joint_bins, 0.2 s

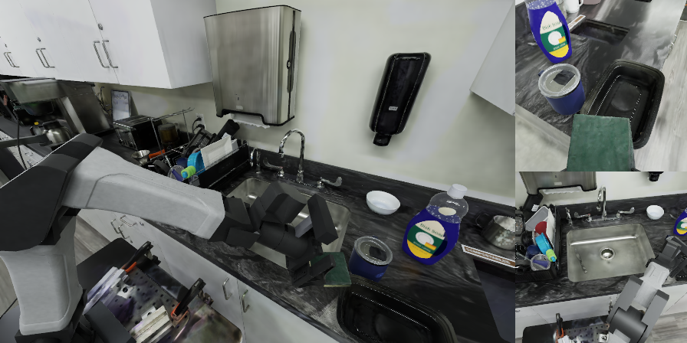R joints -43 111 74 2 14 13, 359 -373 300, 42 -71 -57, -88 -48 -5, 61. Camera 73 -404 721, 72 46 -52, 52 -85 -3

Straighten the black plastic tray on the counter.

124 141 146 120 133 133 190
